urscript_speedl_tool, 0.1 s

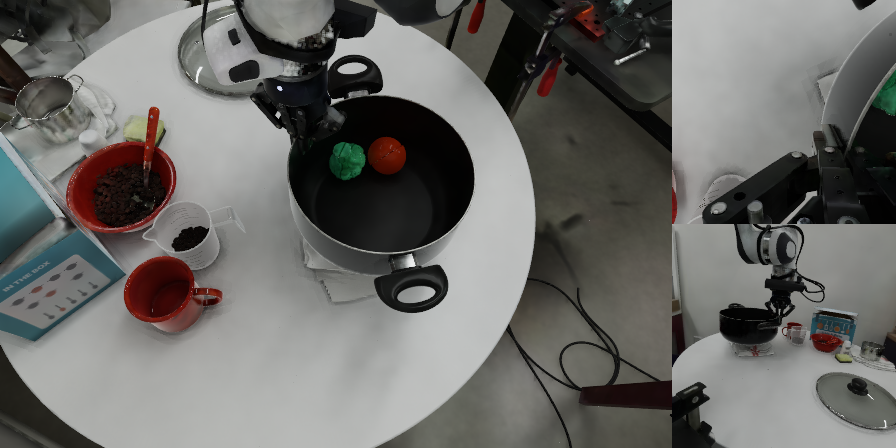R -46 518 387, -1 100 0, 91 1 -41, 4. Camera 661, 0 89 45, 100 0 0

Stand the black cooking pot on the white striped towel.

speedl(in_tool([-0.034, -0.022, 0.039, 0.00, 0.00, 0.00]), a=5)
rq_move(255)
